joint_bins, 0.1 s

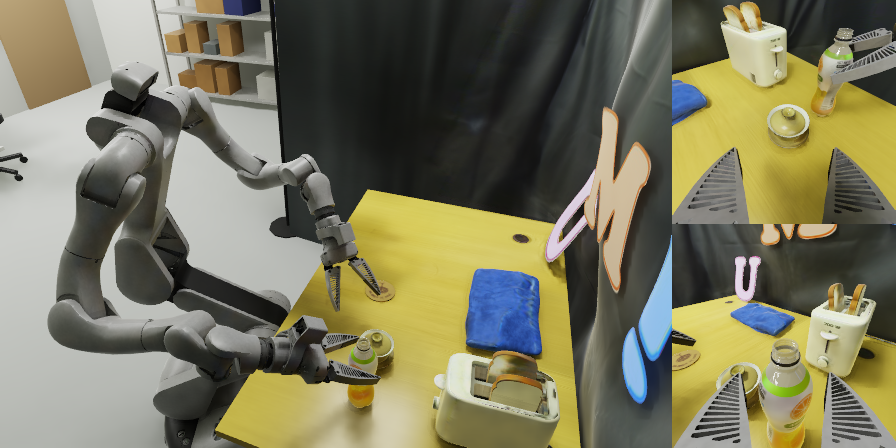R joints -97 -26 34 -121 19 -38 41, 374 -383 147, 83 31 -46, 35 -94 -1, 107. L joints 44 17 42 -113 -20 70 -19, 371 -164 117, 35 -65 -67, -87 -49 1, 119. Base. Camera 310 -1022 954, 0 83 -56, 100 0 0

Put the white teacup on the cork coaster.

125 128 134 123 130 124 130 231 115 124 138 146 129 120 119 253 128 128 128
